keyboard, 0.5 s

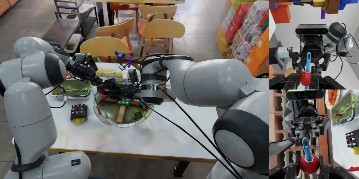R -162 657 534, -94 23 24, 21 97 -7, 40. L -169 656 582, 78 -12 -61, -16 -99 -2, 22. Camera 952, 0 78 63, 100 0 0

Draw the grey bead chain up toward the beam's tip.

R> x39 L> d10 r1 s7 i1 q1
